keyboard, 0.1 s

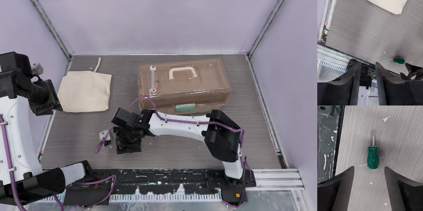R -138 775 247, -50 86 -11, -26 -3 96, 61. L -382 574 316, -17 90 39, 91 -2 42, 30. Camera 864, -1 87 49, 100 1 0

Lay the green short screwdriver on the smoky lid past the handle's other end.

L> a12 f1 s7 q1 x1
